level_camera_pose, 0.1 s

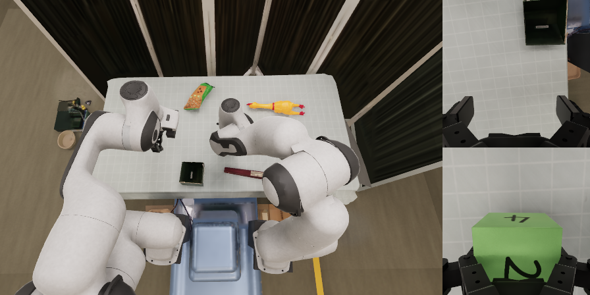R 41 1038 416, 0 100 0, -3 0 -100, 60. L -222 803 324, -2 100 1, -10 0 -100, 85. Camera 1123, 1 94 33, 100 -1 0
R510759354500600500497500400060 L444701331498600501490500400085

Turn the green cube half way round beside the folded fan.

R510759354500600500497500400020
